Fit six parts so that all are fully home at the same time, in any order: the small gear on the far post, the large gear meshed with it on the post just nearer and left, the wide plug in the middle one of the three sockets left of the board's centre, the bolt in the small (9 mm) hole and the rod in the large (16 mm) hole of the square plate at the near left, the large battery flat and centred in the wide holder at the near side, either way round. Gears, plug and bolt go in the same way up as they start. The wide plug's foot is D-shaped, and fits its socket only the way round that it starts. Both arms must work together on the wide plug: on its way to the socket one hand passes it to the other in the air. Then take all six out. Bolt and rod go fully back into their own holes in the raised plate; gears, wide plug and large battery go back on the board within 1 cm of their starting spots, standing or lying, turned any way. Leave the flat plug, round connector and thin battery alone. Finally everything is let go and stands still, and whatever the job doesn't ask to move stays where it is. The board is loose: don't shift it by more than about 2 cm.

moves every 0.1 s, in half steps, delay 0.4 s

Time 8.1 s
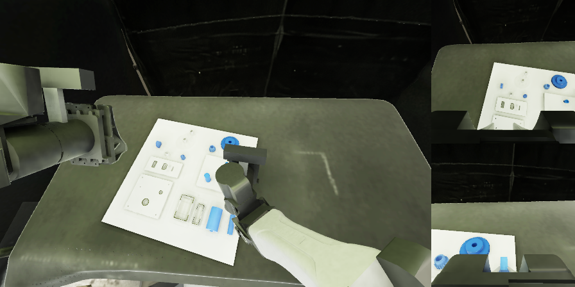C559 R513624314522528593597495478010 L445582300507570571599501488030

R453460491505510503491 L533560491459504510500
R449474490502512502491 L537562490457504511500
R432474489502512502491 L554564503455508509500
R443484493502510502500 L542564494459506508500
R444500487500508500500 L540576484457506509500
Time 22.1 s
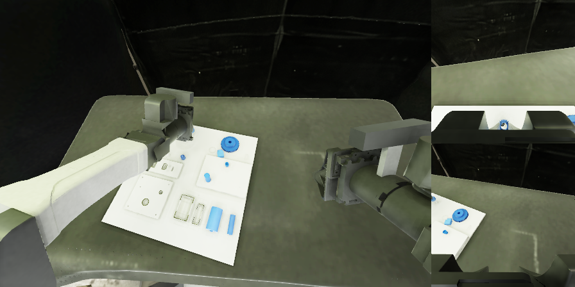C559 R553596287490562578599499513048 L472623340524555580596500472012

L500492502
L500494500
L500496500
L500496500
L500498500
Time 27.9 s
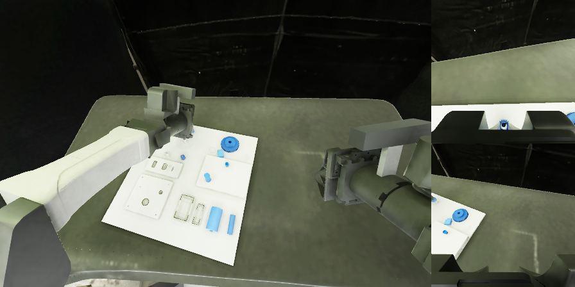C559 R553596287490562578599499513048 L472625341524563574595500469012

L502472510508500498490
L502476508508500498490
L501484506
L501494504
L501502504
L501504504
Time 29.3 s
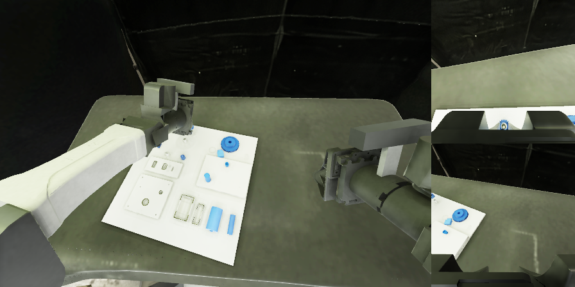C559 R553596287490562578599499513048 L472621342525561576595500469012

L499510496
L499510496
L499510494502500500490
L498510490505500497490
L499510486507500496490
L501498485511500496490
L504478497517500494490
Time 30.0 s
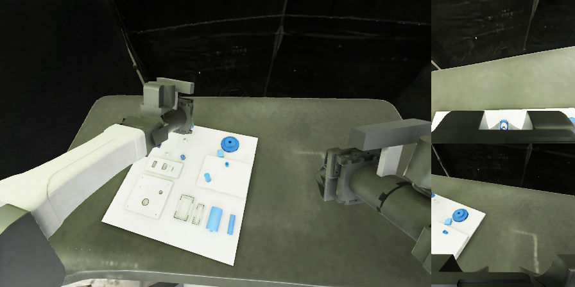C559 R553596287490562578599499513048 L473620342525559576595500469012

L504478499515500495490
L505482503511500496490
L505486503507500496490
L504486501506500499490
L504486499
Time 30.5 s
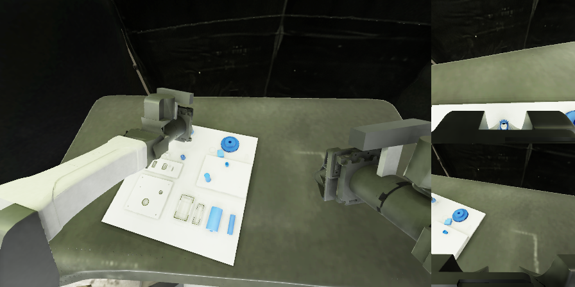C559 R553596287490562578599499513048 L472625340525557578595500469012

L503490495
L503490495
L503492493
L505490495
L504488497
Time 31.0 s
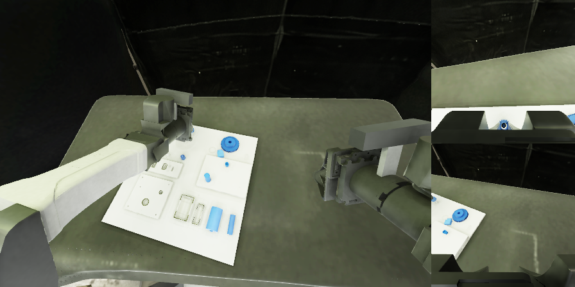C559 R553596287490562578599499513048 L472624341526554580595500469012

L502488500
L500492500
hold
hold
L498504500
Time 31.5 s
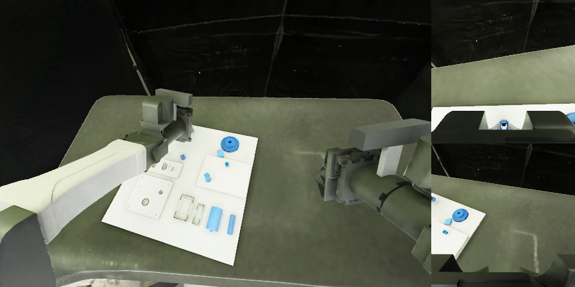C559 R553596287490562578599499513048 L472624340526554580595500469012

L500504500
L500504500
L500504500
L498504500
L498504500
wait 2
L500506500
L500510500
L500512500
L498514500
L498516500
L498518498
L500520500
L500520498
L500520500
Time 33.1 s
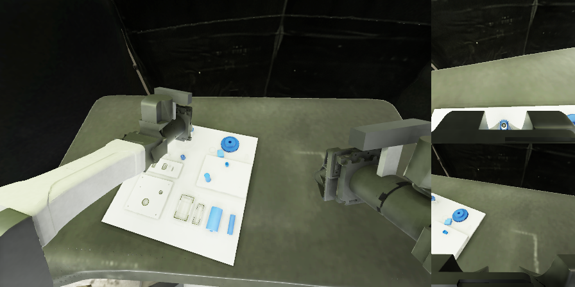C559 R553596287490562578599499513048 L472623340526553581595500469012

L498522500
L498522500
L500522500
L500524500
L500526500
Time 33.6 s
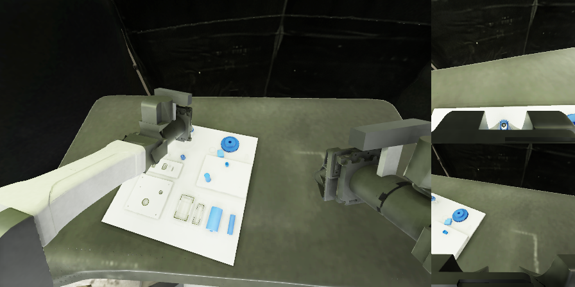C559 R553596287490562578599499513048 L472623340526552581595500469012

L498526502494498501490
L500528502492498502490
L500526502488498502490
L501516504484500503490
L501508506482500504490
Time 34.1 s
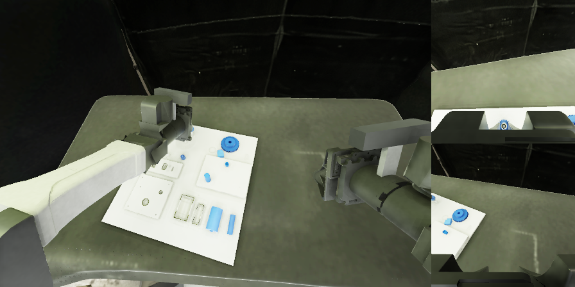C559 R553596287490562578599499513048 L472623341526552581595500469012

L501506504481500506490
L502508500484500503490
L502506500488500502490
L502506500490500502490
L502506500492500502490
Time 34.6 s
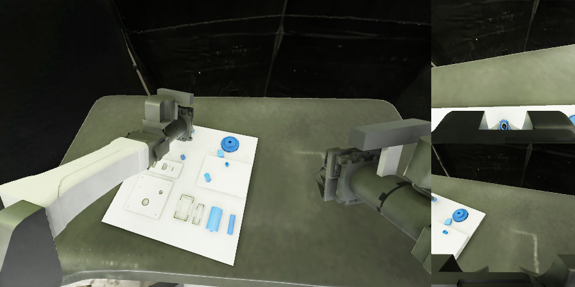C559 R553596287490562578599499513048 L472625341525556579595500469012

L502508500492500502490
L500508498494500501490
L500508498
L500506498
L500506498
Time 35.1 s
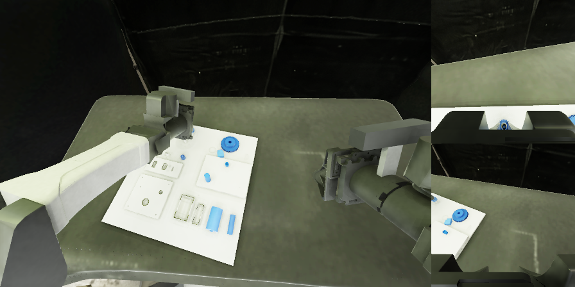C559 R553596287490562578599499513048 L472625341525559577595500469012

L500506498
L502506498
L502502500
L500494500
L500492502
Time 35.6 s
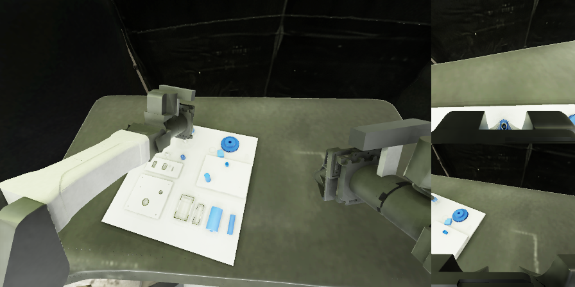C559 R553596287490562578599499513048 L472626341524561576595500469012

L500492500
L500498500
L500504502500500500490
L500510502498500500490
L500516502
L500514502
L500512502
L500508502
L500506500
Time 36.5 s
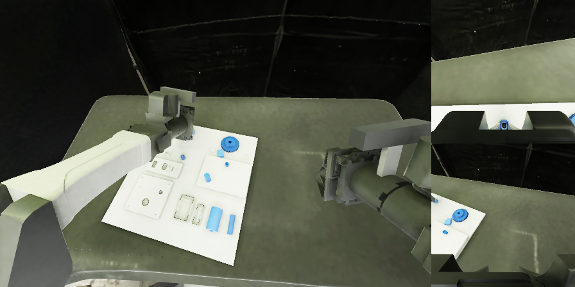C559 R553596287490562578599499513048 L472628341524562575595500469012

L502506502
L500506502
L500506502
L500504500
hold
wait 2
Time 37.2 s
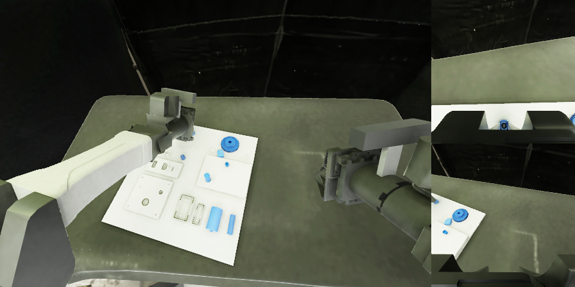C559 R553596287490562578599499513048 L472629341524562574595500469012

L500500500500500500518
L500500500500500500518
L500500502500500500517
L500500500
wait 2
L500464500
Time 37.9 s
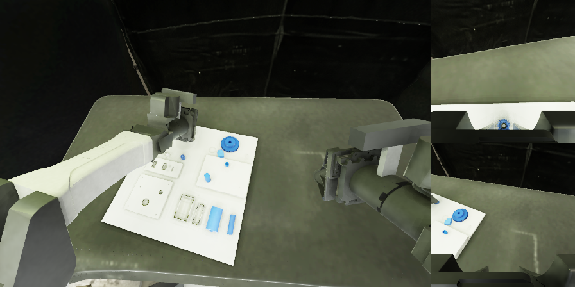C559 R553596287490562578599499513048 L472629341524563574595500469031

L500428500
L500416500
L500412498
L524426479502504500516
L550434465500508500516
L558434466504510499508
L578434464505514497500
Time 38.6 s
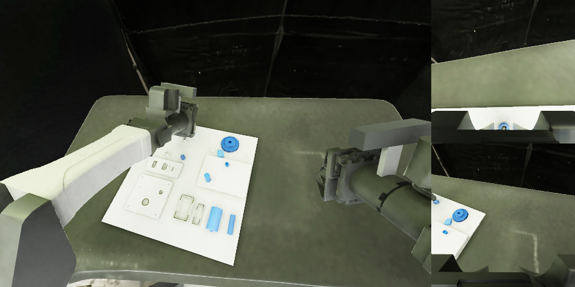C559 R553596287490562578599499513048 L473625342524563574595500469030

L583434465507516496500
L585436464507516496500
L587442466509518496500
L585450468509518494500
L574458473507516494500
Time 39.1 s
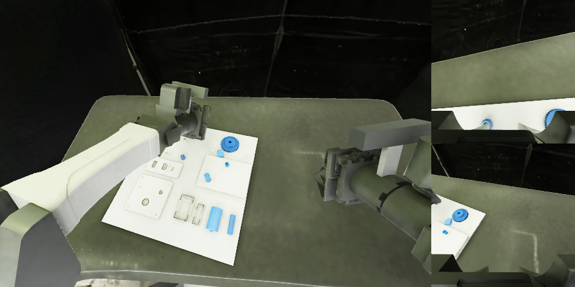C559 R553596287490562578599499513048 L481624338527566570593500463046

L561460479507512494500
L546472486507510494500
L535484491507508494500
L529492494505506495500
L528498496505506495500
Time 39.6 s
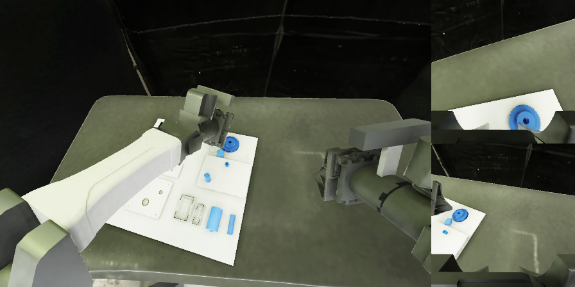C559 R553596287490562578599499513048 L497623331535566566588500453046

L527504494505506497500
L527508494505506497500
L527514494505506497500
L525520493504506497500
L521524492
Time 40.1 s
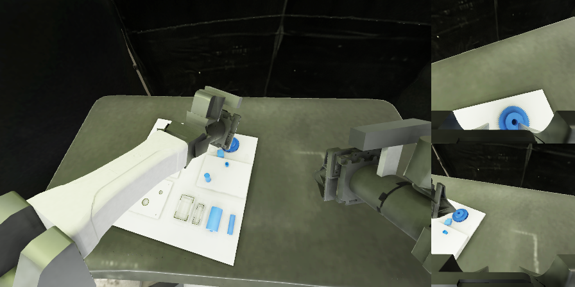C559 R553596287490562578599499513048 L501622329538565566587500450046

L514522491
L513520491
L511516492
L511514492
L511514492
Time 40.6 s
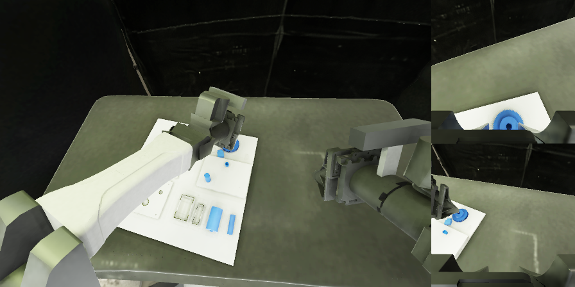C559 R553596287490562578599499513048 L504623329540563566586500449046

L511514492
L509512492
L507506496
hold
hold
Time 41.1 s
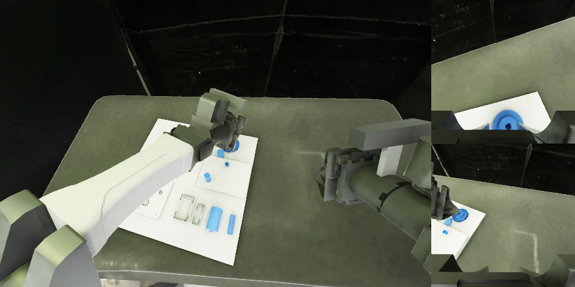C559 R553596287490562578599499513048 L504624329540563566586500449046

hold
hold
hold
L498508498
L500514498
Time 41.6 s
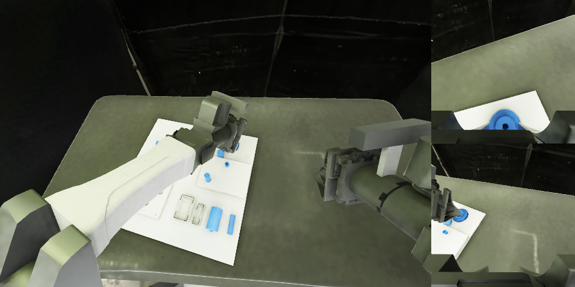C559 R553596287490562578599499513048 L505625329541563566585500448046

L502520498
L502522498
L504520497
L504516499
L506506501
L506500501
L506498499
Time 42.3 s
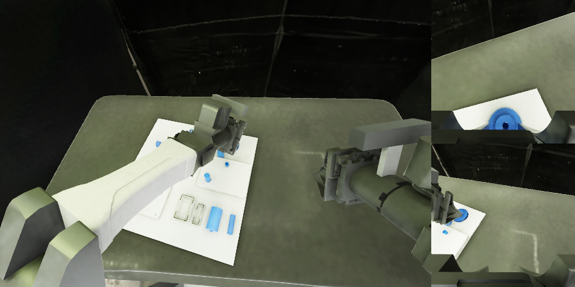C559 R553596287490562578599499513048 L505628328540563566585500448046

L504498499
hold
hold
hold
hold
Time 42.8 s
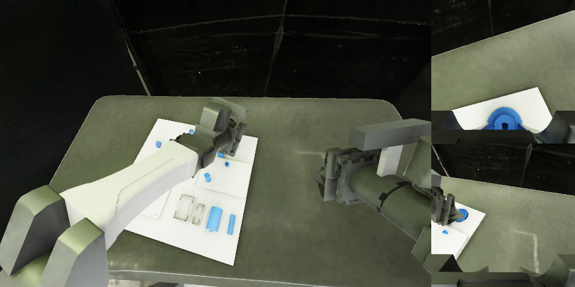C559 R553596287490562578599499513048 L505629328540563566585500448046

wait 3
L500498500500500498460
L500498500500500498460
L500498500500500500468
L498498500500498500471
L498498500500498500471
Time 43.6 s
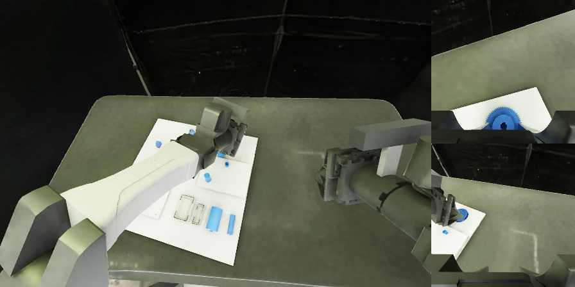C559 R553596287490562578599499513048 L506629328541563566585500447039

L500498500500500500471
L498468500
L498436498
L498426500
L498414500
L469398506504496499490
L438384509505492497490
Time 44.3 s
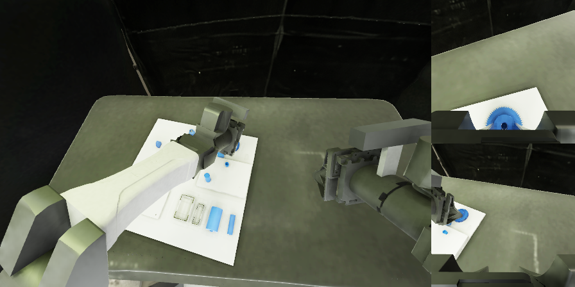C559 R553596287490562578599499513048 L506629328541563566585500448029

L414386509509486496490
L397394515513482495490
L386420513511478496490
L390450510510478498490
L396462511509478496490
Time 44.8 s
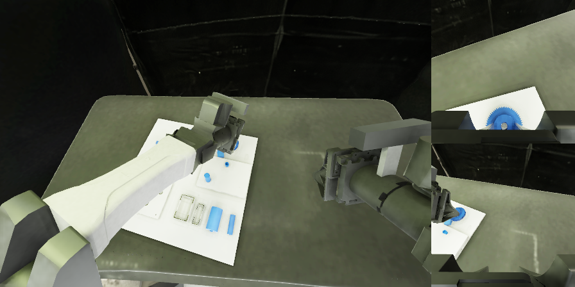C559 R553596287490562578599499513048 L504623327539565565586500448029

L401458514513478495490
L402456520517478494490
L405452526521480494490
L416454528523482493490
L434454526521486494490
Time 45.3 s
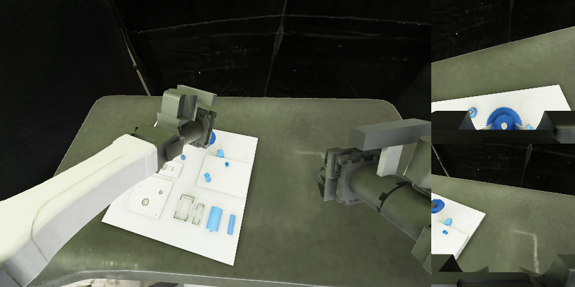C559 R553596287490562578599499513048 L484618328531565570591500460029

L462464522520492496490
L482468520520496496490
L491472518518498496490
L491476516516498497490
L491476518514498497490
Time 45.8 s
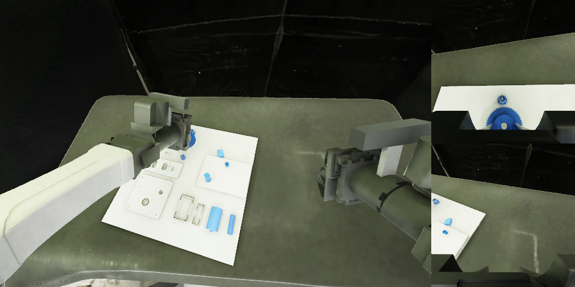C559 R553596287490562578599499513048 L469622329523563574595499470029

L491480516512498498490
L491486514510498498490
L490494512508498498490
L488500511506498499490
L488498511506498499490
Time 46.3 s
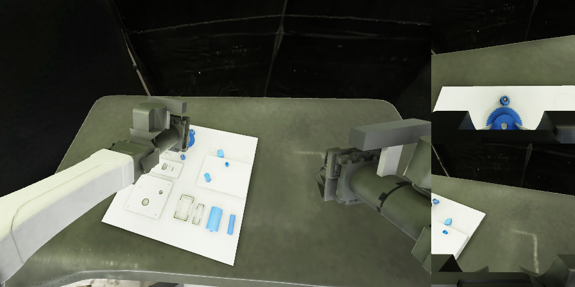C559 R553596287490562578599499513048 L468623330524559577596499471029

L488496511
L488496511
L488496511
L487496509
L487498507
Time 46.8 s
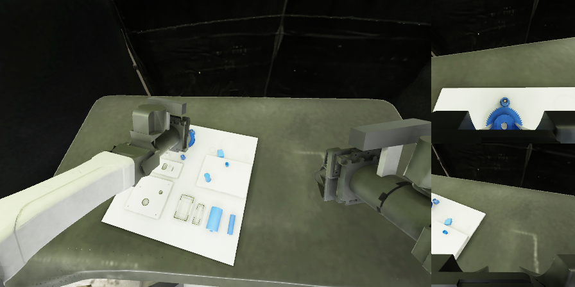C559 R553596287490562578599499513048 L468624330524557578596499471029

L489500504
L495502503
hold
hold
hold
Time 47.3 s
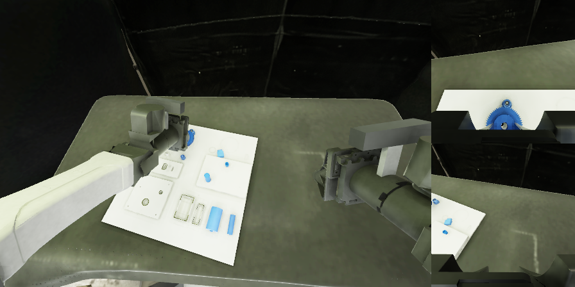C559 R553596287490562578599499513048 L467623331524556579596499472029

hold
hold
hold
L504502497
L504504497502502502490
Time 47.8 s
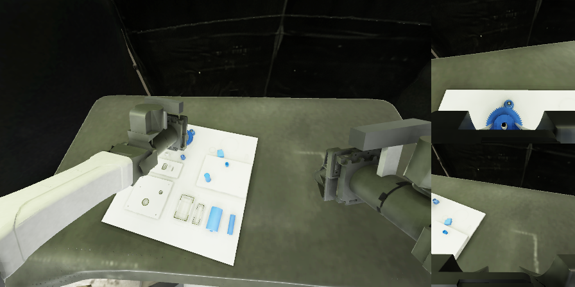C559 R553596287490562578599499513048 L467623332523556580596499472029

L504506497
L504508497
L504504501
L504504501
L504504501
L504504499
L504504499
L504506499
